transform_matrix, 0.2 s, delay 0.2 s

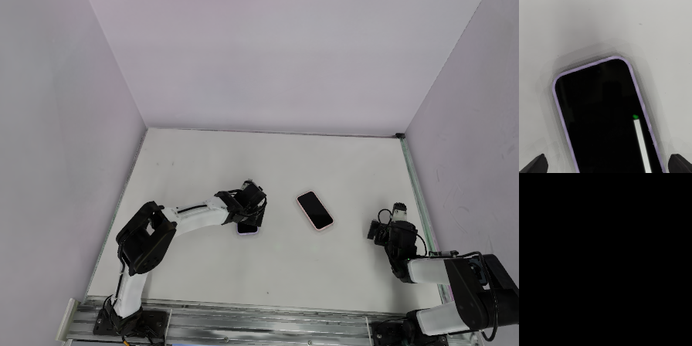R 335 -399 42, 80 -19 -57, 21 98 -4, 95. L 363 94 43, 45 -6 -89, -19 -98 -3, 93. Camera -117 17 992, 56 3 -83, 5 -100 0
right matrix: -0.566 0.206 0.798 0.335 0.088 0.978 -0.190 -0.399 -0.820 -0.037 -0.572 0.042; gripper: 0.095
left matrix: 0.872 -0.189 0.451 0.363 -0.180 -0.982 -0.064 0.094 0.455 -0.025 -0.890 0.043; gripper: 0.093

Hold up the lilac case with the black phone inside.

right matrix: -0.595 0.188 0.781 0.332 0.082 0.981 -0.173 -0.342 -0.799 -0.039 -0.599 0.062
left matrix: 0.769 -0.450 0.455 0.373 -0.383 -0.893 -0.236 0.106 0.512 0.008 -0.859 0.094; gripper: 0.095
